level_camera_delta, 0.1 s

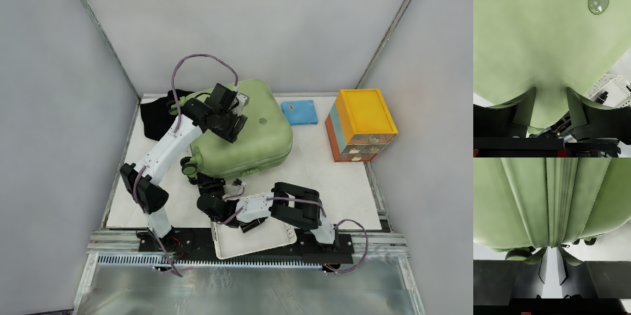R -164 833 393, -23 18 96, 7 98 -17, 15. L -50 701 498, 31 83 47, 81 3 -59, 58. Camera 956, -3 87 49, 100 3 0

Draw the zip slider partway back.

R492502498500497495485 L497529493488498505501
